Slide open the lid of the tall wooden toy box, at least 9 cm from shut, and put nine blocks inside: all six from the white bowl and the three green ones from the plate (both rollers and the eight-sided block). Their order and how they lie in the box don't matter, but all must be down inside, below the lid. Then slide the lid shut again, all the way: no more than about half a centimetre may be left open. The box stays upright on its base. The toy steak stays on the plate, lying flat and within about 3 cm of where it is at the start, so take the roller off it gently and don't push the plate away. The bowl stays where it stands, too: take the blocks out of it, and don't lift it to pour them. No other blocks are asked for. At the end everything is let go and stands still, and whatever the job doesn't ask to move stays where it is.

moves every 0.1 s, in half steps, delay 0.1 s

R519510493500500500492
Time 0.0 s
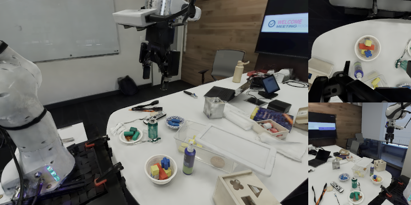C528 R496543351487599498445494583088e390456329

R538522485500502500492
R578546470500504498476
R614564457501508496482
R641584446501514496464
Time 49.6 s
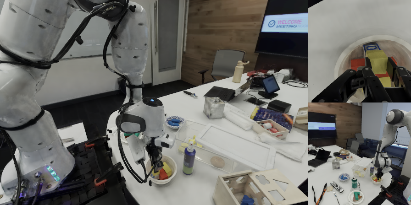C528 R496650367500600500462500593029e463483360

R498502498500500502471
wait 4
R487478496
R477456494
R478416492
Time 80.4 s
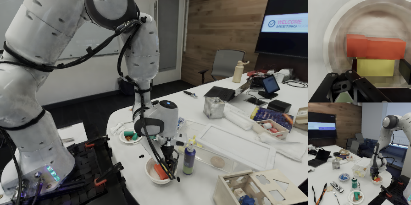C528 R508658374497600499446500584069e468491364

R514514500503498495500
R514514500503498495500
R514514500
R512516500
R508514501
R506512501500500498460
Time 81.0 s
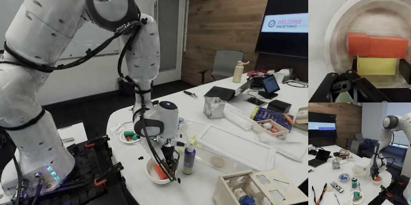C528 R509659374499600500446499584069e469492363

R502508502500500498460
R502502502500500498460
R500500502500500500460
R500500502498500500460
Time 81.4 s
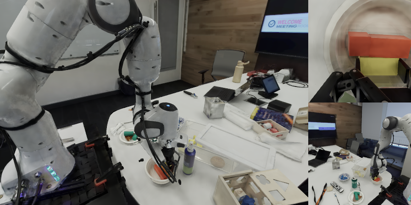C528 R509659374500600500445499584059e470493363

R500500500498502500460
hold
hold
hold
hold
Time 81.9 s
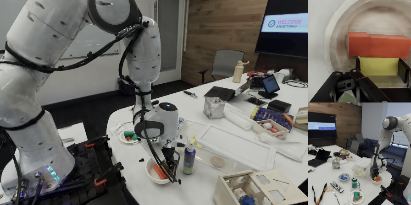C528 R509659374500600500446500584059e470493363

R489478498
R479458494
R477422494
R476390492
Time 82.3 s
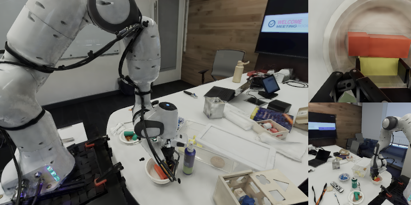C528 R509659374500600500446500584059e469492363

R485350486
R491324481
R520316464498494502490
R544320449496490501490
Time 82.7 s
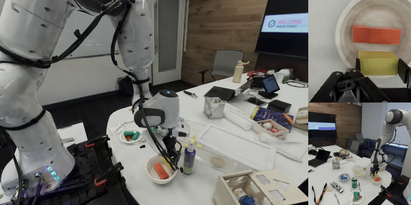C528 R512643374502600499446502584059e460481362

R581348433494482499490
R610378423489476496490
R632416418487466494490
R641444412484462493490
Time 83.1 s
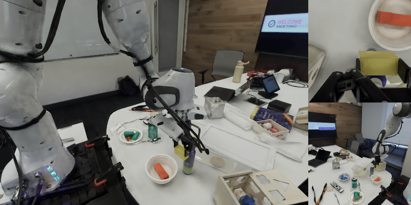C528 R527622365506600495440507580059e450470356

R644472409482460491490
R647490405482458491490
R649508404484462493490
R654516405486466492490
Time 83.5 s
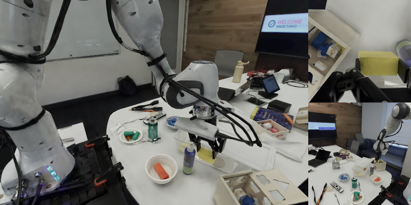C528 R551615350516598488427520565059e456475353

R649522410491474496490
R640524420496482499490
R613522439498488502490
R588518456501492504490
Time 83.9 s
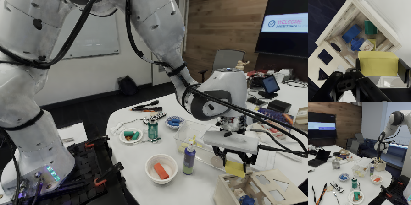C528 R569618338521597485422526558059e465483350

R555510478503494504490
R529504493505494505490
R513498502505494505490
R503494504505496505490
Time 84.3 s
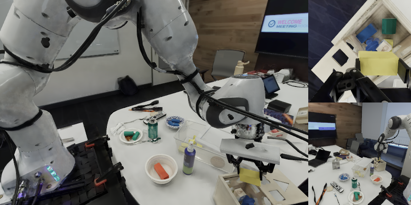C528 R578620334522596484422527556059e470490348

R498492502505496505490
R496494501505496505490
R496494499505498503490
R498494498
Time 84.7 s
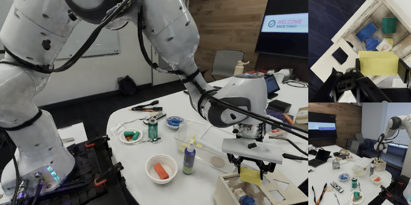C528 R579620334520597485421525555059e471490347

R496494501
R496496503
R495496505
R496496503
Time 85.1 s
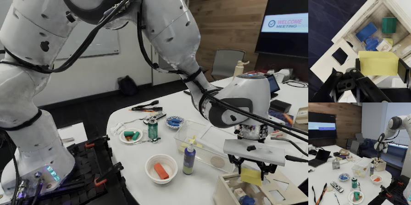C528 R579620334520597486420524555059e471490347

R496496501
R496496499
R496496499
R496498499
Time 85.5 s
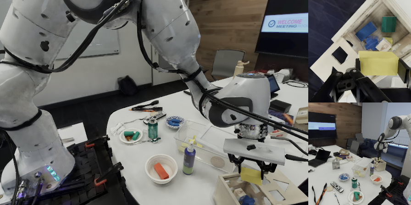C528 R579620334520597486420524555059e471490347

R494500499
R494502499
R496502499
hold
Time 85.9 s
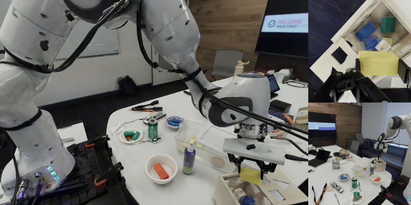C528 R578620334520597486420524555059e471490347

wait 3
R506500479
R513504457
R518510442
R523518437
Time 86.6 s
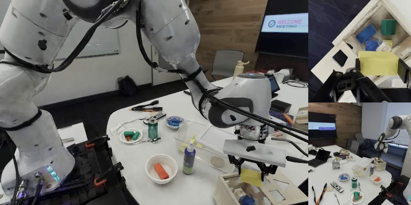C528 R578620332519597486420524556059e471490346

R531538460
R538558485
R533582504
R526596512
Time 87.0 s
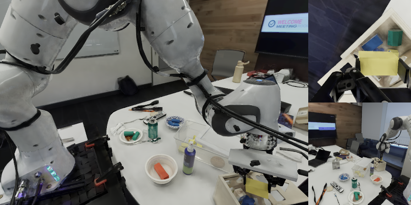C528 R578622325518597485421523556059e472492343

R526598508
R527594503
R533586500
R535578500
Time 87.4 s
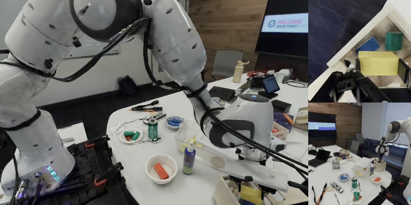C528 R577634326517597486420522555059e476499343

R536568496501502494490
R537562493501502494490
R528542495503502493490
R519526495503502493490
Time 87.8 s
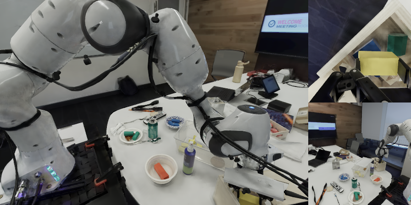C528 R578642325517597485419522555059e479505343

R518516497503502493490
R516512501503502493490
R517512503
R515512503
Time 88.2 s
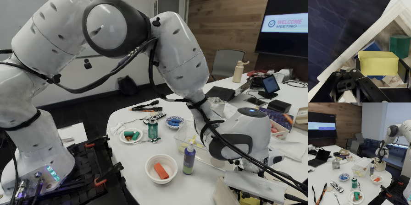C528 R579643324518597485420523555059e479506343

R515514503
R515514503
R513514504501500496514
R511512502502500498507
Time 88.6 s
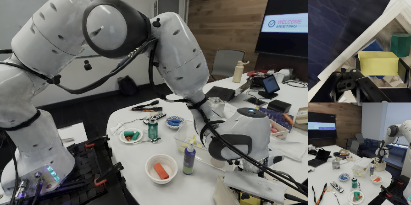C528 R579643325519597486420523555059e479506343

R510508500500500498507
R508504499
R506502499
hold
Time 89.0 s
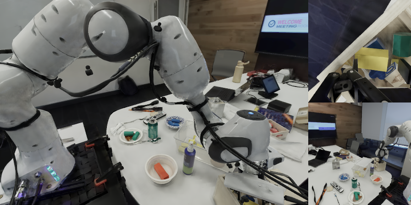C528 R580644325520597486420524556066e480508342

hold
hold
hold
hold
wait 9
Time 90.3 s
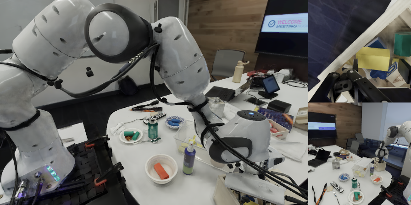C528 R581644325520597486421524556066e480508342

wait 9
R490476502
R484452501
R482416501
R482388503
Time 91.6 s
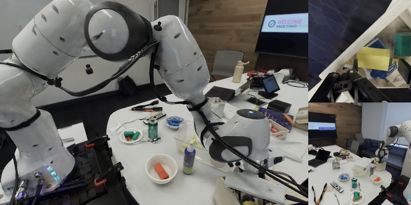C528 R581643325521597486421525555066e479506343

R466378512
R451380523
R413400548503498506500
R384416567503494506500
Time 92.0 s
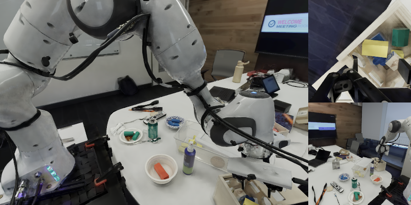C528 R579627326521597486421526555066e474495344

R349440586504476509491
R328454596506458511491
R319468601508436513488
R317478600509418515494
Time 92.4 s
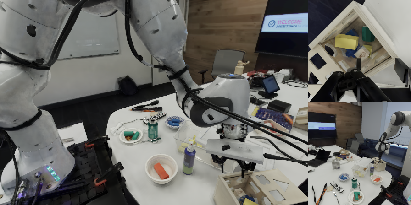C528 R561621339517598489414520546056e464482346

R324490595509406515489
R333498587507400515493
R340514583505398515495
R344526583502398514500
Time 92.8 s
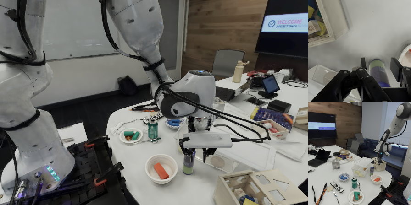C528 R535622354508600498400508505044e455473344

R354548583502410512500
R362566582501420508500
R387586571503444504500
R410604563504462499500
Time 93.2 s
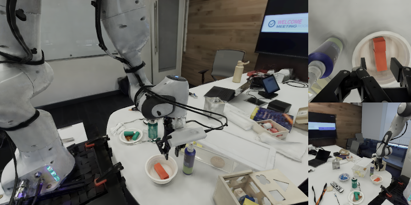C528 R509632367499600499409498459044e455472346

R445600544504478497500
R472590527504490497500
R497558517504496497500
R516532509
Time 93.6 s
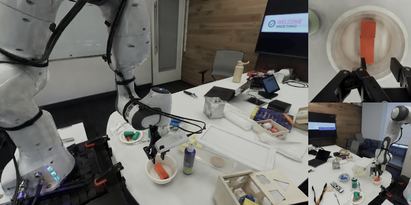C528 R499644372497600499413497451044e460478352

R526512508503498493500
R528502507503498493500
R524500508503500493500
R520500511503500495500
